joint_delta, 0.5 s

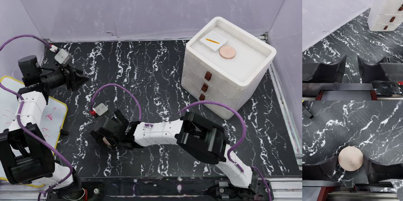R joints 71 126 87 -8 20 20, 225 190 20, 54 48 -69, 68 -73 3, 90. L joints 17 84 58 -8 61 29, 389 279 201, 64 -71 -27, -74 -67 2, 40. Camera -180 0 950, 51 2 -86, 0 -100 -3

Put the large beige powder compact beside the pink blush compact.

R495485475500477500492 L500500500500500500501
